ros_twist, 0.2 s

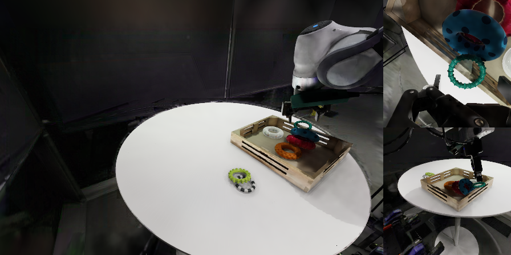R 539 -103 83, -2 -33 -94, 75 62 -24, 85. Camera 283 553 379, 77 -41 -49, -49 -87 -4

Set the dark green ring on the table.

twist: {linear: {x: -0.003, y: -0.011, z: -0.030}, angular: {x: 0.00, y: -0.03, z: 0.00}}
gripper: {position: 0.084}
